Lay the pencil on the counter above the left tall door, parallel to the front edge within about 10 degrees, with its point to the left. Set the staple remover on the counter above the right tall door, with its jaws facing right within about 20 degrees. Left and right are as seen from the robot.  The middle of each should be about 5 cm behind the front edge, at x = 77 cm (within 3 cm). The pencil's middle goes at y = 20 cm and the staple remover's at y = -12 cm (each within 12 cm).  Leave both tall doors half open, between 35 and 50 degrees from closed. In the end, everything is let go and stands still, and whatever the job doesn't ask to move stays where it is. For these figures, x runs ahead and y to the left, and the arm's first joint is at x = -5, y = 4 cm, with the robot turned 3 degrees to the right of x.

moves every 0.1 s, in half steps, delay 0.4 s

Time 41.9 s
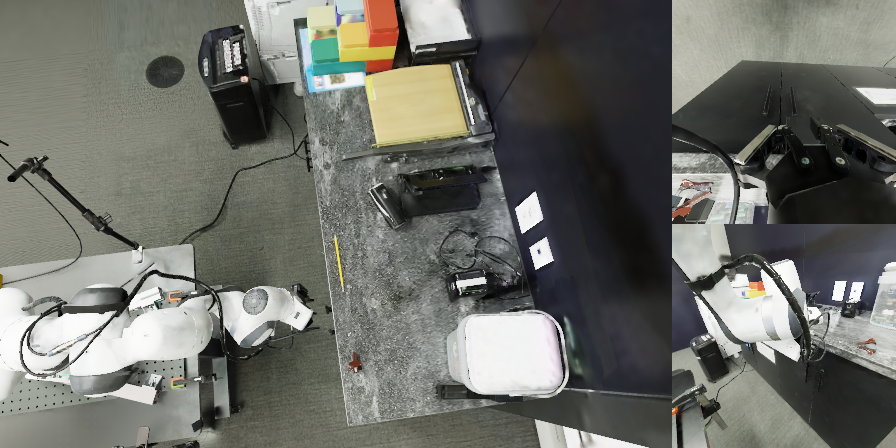C572 R480872299536593507481500598036e381736266

R533494508499506496500
R531496509499506496500
R527498507
R519500506
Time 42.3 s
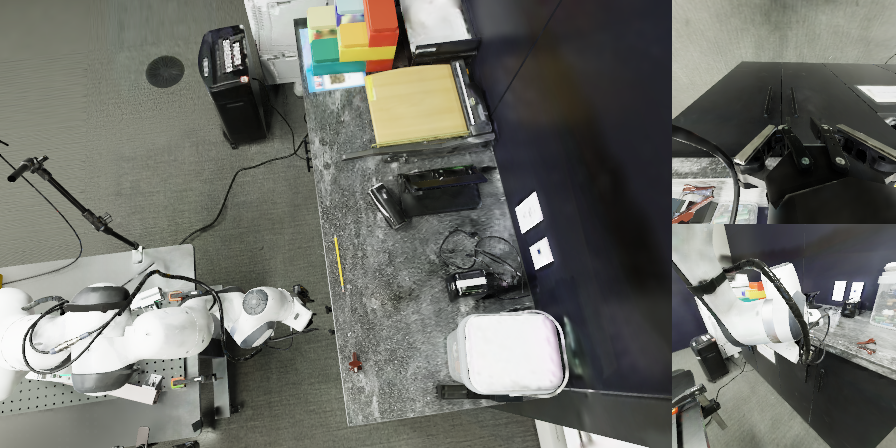C572 R480873299536593507483499599036e381737267

R510502503
R503502498
R499500496
R496500495
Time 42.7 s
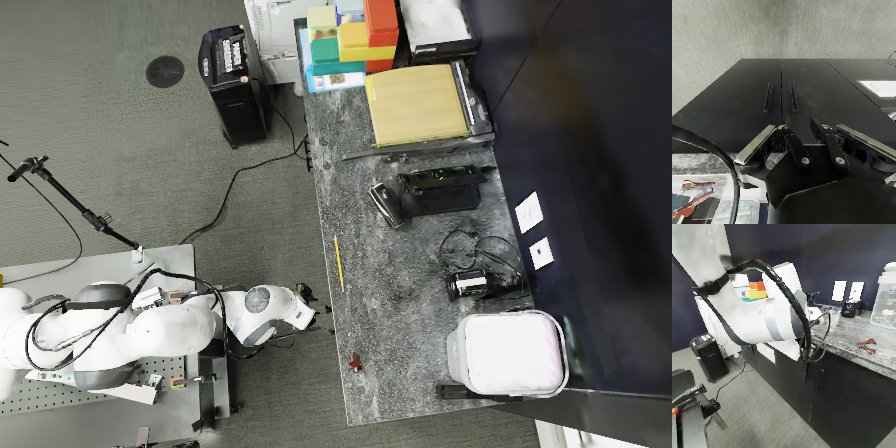C572 R484873300538592507485499599036e382738268

R495498496
R496498498
R496498498
R496498498
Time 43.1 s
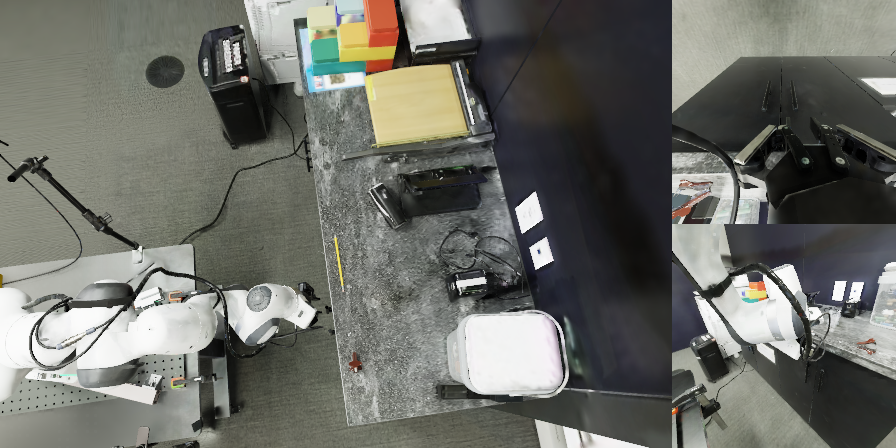C572 R485873300539592506485500599036e382739269

R496496501
R496496501
R496496501
R498504501
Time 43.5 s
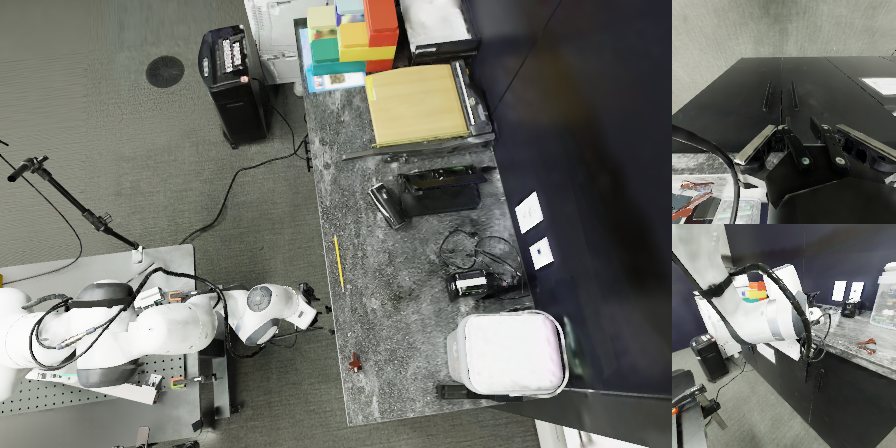C572 R485873300539592506486500599036e382739269

R502510503
R511528505
R517546507
R527568510
R537584513
R539588514
R544586513
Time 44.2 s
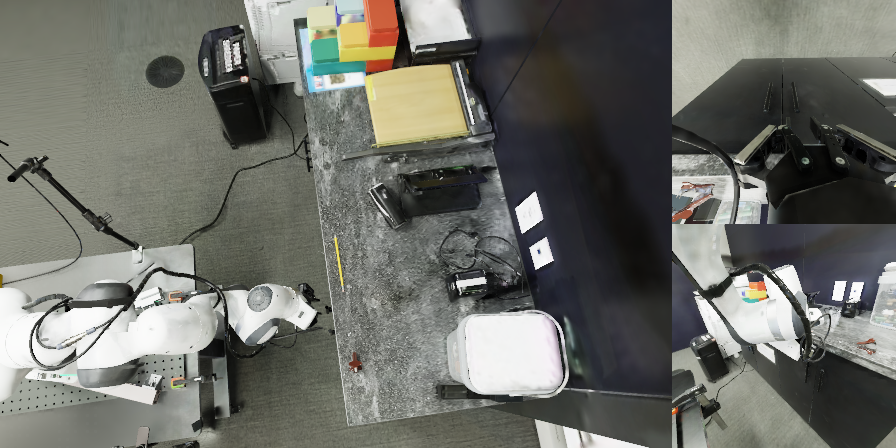C572 R485874299538592505486500599036e383740269

R541576512
R540564511
R533550508
R530540508
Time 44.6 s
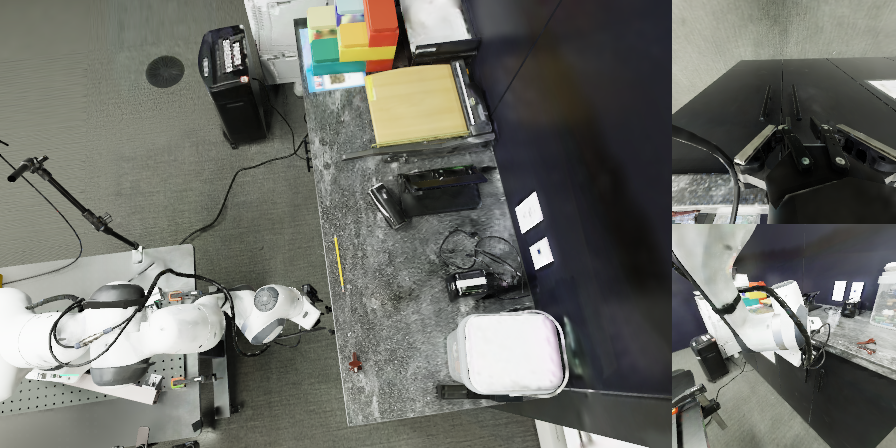C572 R487882300537593505487500599036e385747269

R524530505
R519524506
R514518505500496497493
R511514505500496497493
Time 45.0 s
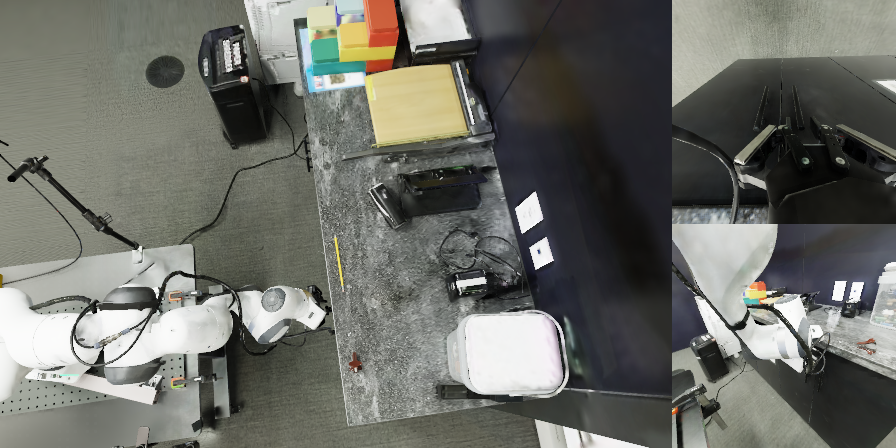C572 R491891301537593505487500599036e387758270

R508512504500496500495
R505510504
R505510504
R504510502
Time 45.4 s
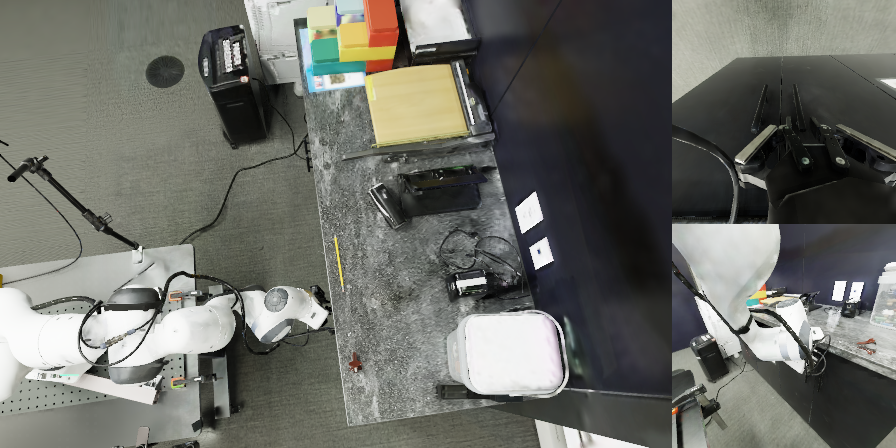C572 R492893301538592505487500599032e387761270

R503508500
R502506499
hold
hold
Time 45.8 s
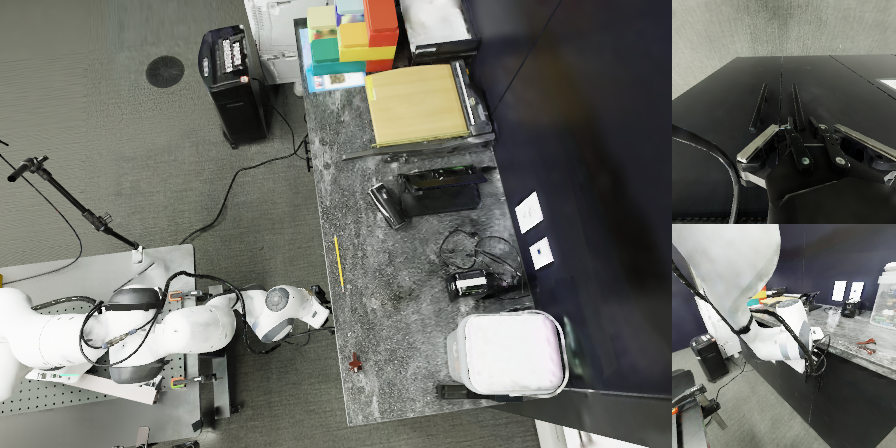C572 R493894302538592505486500599029e387762270

R502496499502500499471
R500498500502500499471
R498498501500500500474
R498498501500500500484
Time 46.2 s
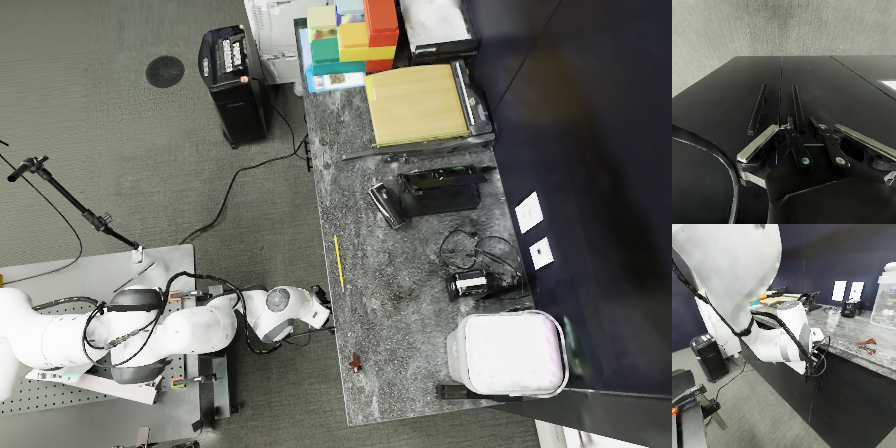C572 R493895302538592505486500599029e387764270

R499498498499500498487
R499498498499500498487
R499498498499500498487
hold
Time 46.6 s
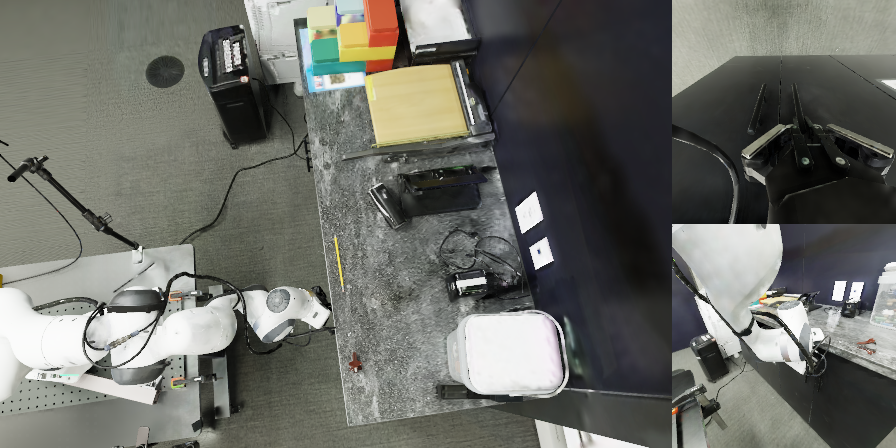C572 R493895302538592506486500599013e388764269

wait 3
R494498499
R490498500
R478498501500504500490
R468498501
R450498502500508500490
R432498505500512503490
R413498509501514504490
R396498513499516506490
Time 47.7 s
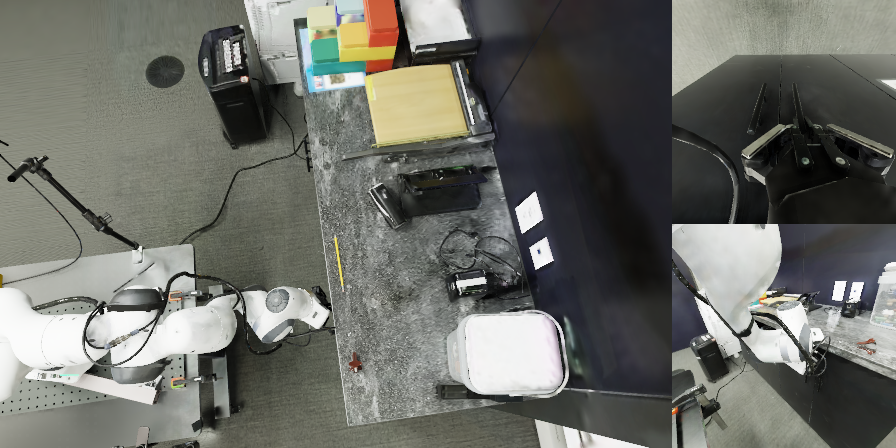C572 R493895302539592506485500599013e387763270

R382498521500516507490
R373498525500518507490
R369498533500518507490
R369498540500518507490
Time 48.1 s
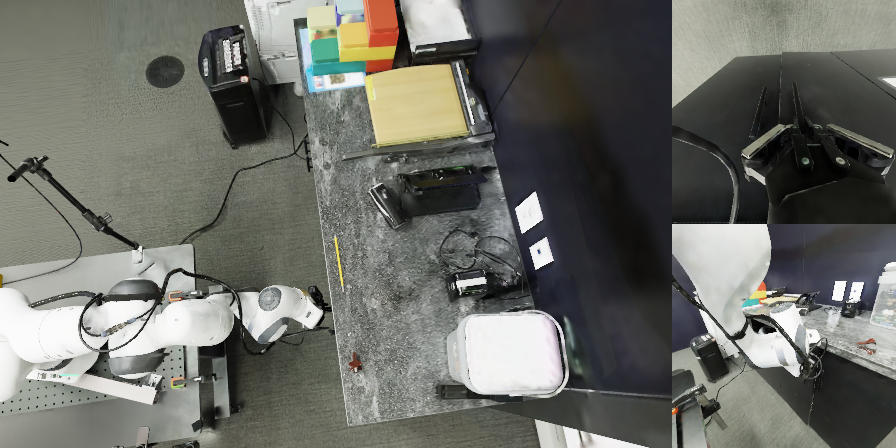C572 R489895302541591504490500600013e387760275

R372498548502518506490
R375498553504518505490
R385498556504516505490
R398498556504514505490
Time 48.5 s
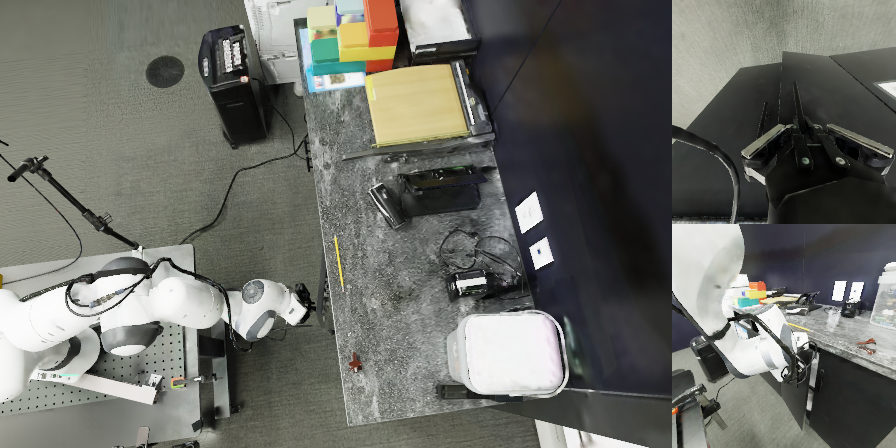C572 R479895303542591500498501600013e384754285

R417498550505512504490
R429498546505510504490
R439498542507506503490
R446498539505506504490
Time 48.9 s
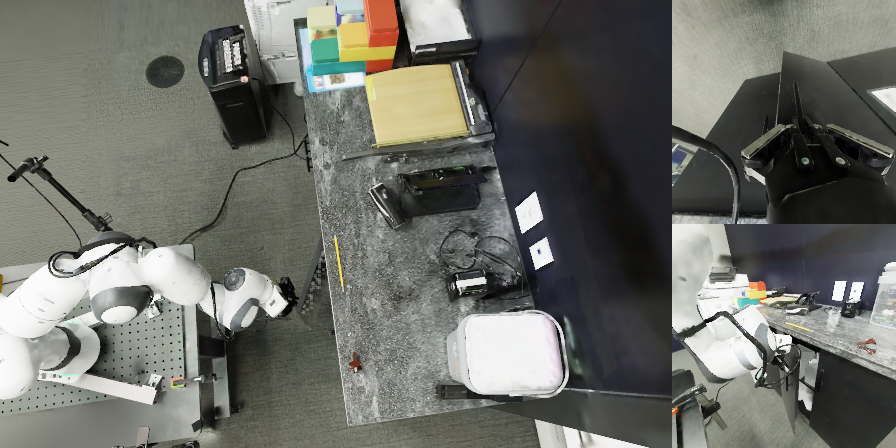C572 R465895307541591495507502600013e377750301

R455498533505504504490
R458498530505504504490
R461498531505504504490
R461498531504504502490
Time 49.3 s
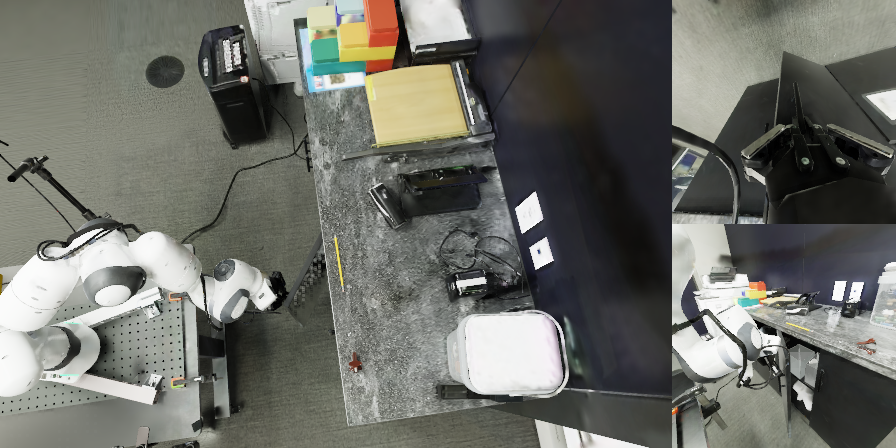C572 R456895312540591493513502599013e371748309

R462498530
R462498530
R464498528
R469498525
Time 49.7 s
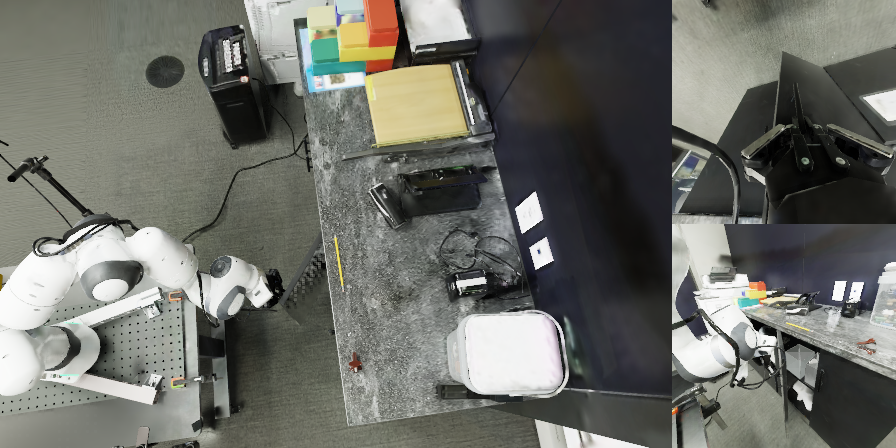C572 R453895314539592493515502599013e369747312

R474498521
R477498519
R478498518
R478498518
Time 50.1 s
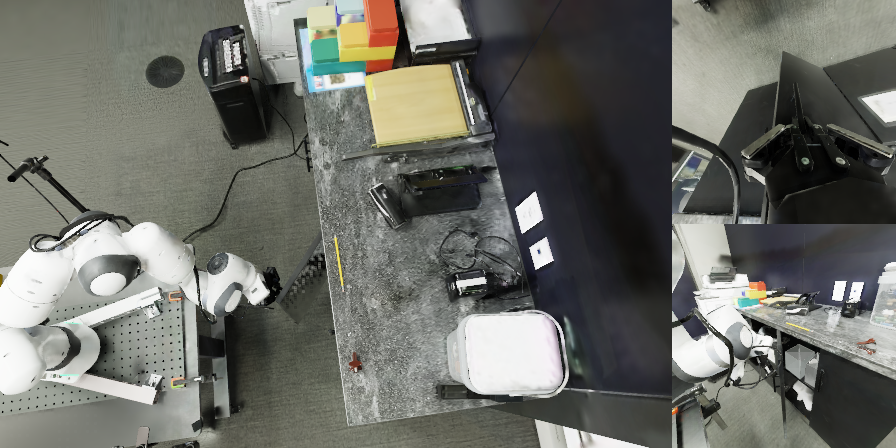C572 R451895315539592492516502599013e368747314

R478498518
R479498515
R482498513
R489498508
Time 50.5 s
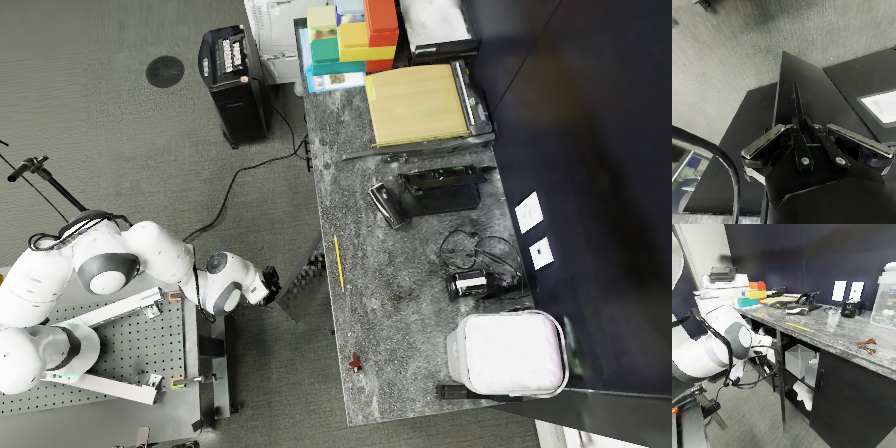C572 R451895316539592492516502599013e367747314

R495498504
hold
R502498496
R504498495
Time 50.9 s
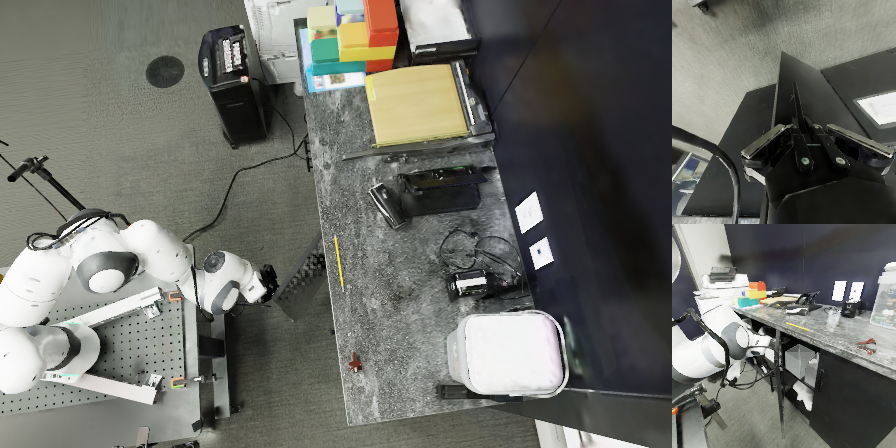C572 R448895318539592493516501599013e366746315

R504498495
R504498495
R504498495
R504498495
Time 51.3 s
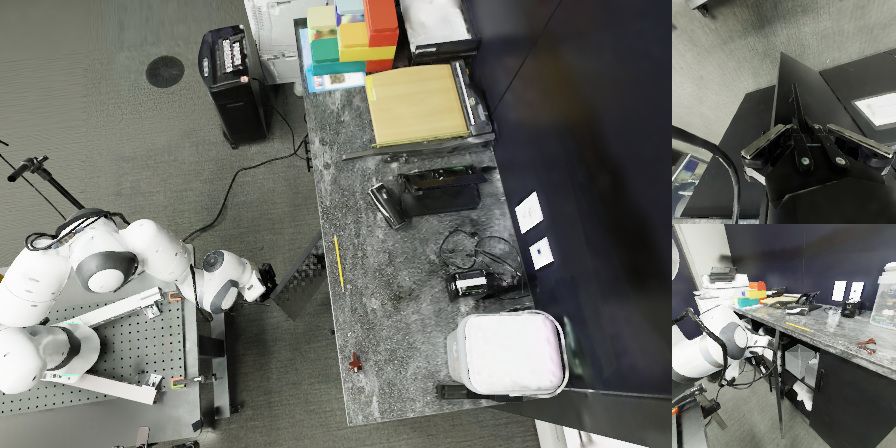C572 R447895319539592494516500599013e366746315

R504498495
R504498495
R504498495500502500519
R504498495500502500519
R504498495500502500519
R500502497500502500510
R497506500
R496508501
R497508502
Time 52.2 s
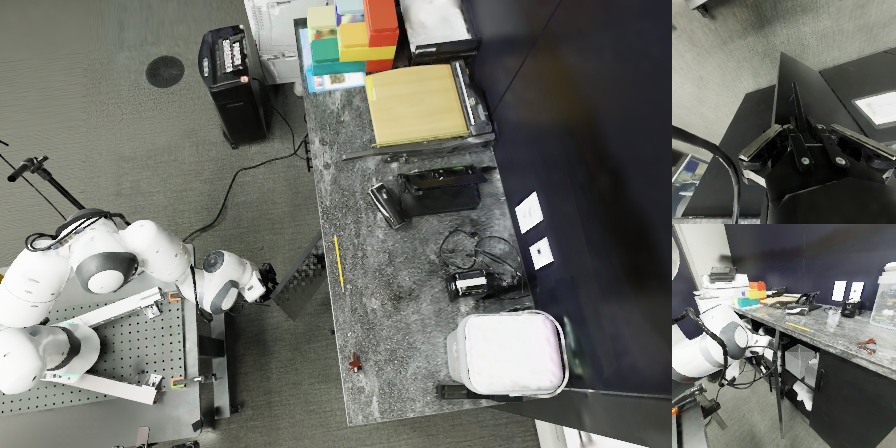C572 R448894318539592494516500599022e366746315

R498508504
R500508503
R501506502
R502506499
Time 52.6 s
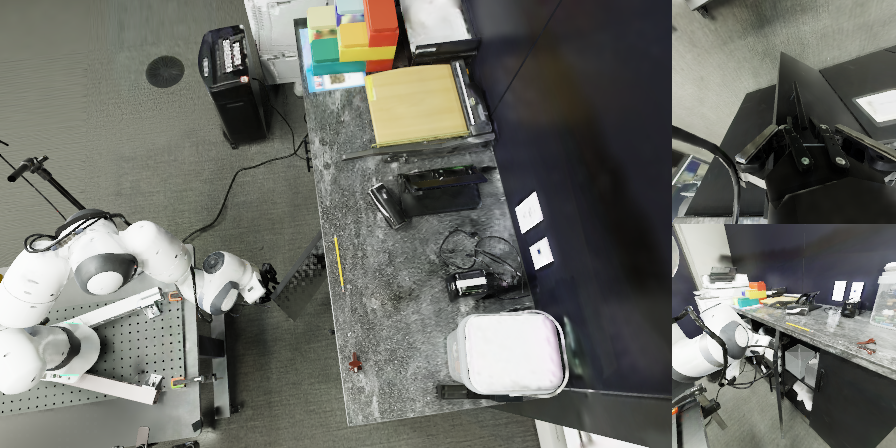C572 R448894317539592494517499599032e367745314

R502506499
R500498500
R498490501
R492472503
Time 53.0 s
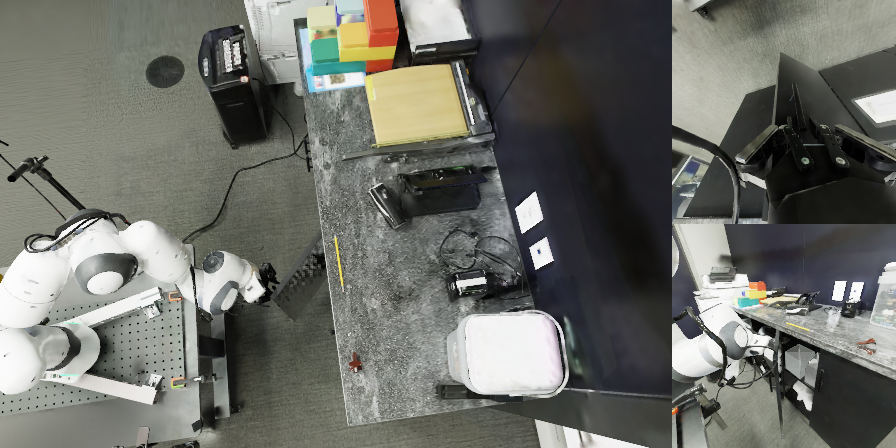C572 R448894318538592494517499599032e367745314

R485454503
R476424500
R464396499498498501500
R457370494
R449354487498496501500
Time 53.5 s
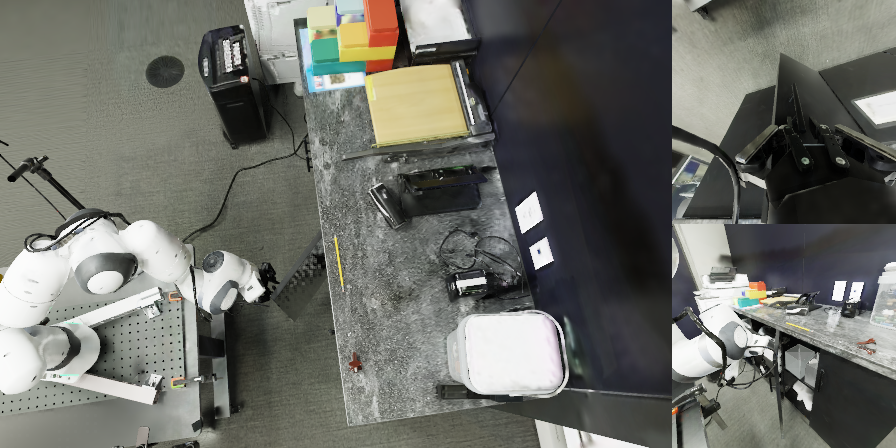C572 R447894318538592494517499599032e366744314

R455350471497492502500
R458354456498488504500
R477376430498486504500
R496394412498484504500
